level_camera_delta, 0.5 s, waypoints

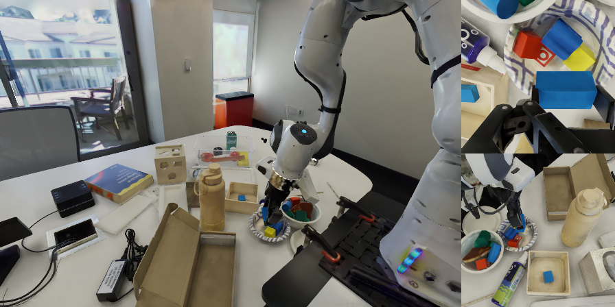R 140 534 589, -13 97 20, 0 20 -98, 60. Camera 631, 1 46 89, 100 -2 0

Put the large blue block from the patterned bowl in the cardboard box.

R366477361484506491461
